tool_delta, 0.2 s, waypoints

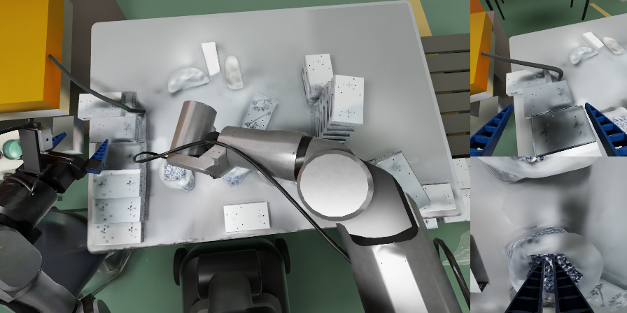R -29 690 119, 15 99 2, -17 0 99, 10. L -362 549 138, 12 59 80, 99 2 -16, 101. Camera 754, 1 98 18, 100 -1 0

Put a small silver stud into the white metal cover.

R498500500500500502499
